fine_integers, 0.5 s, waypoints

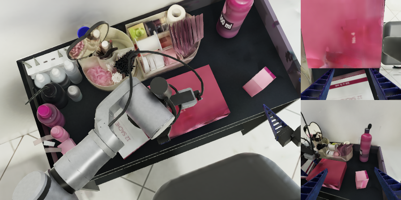R 244 -318 242, 93 26 -27, 26 -97 -3, 103. L 326 -54 50, 4 -21 -98, -100 -1 -4, 78. Camera 142 40 1140, 21 -8 -97, -36 -93 0
24397,-31791,24189,-23521,-2811,-17770,10340,32604,-5362,5021,21283,-21253,2693,7760

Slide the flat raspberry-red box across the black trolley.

24397,-31791,24189,-23521,-2811,-17770,10340,32578,-6653,5034,21185,-21223,2747,7760
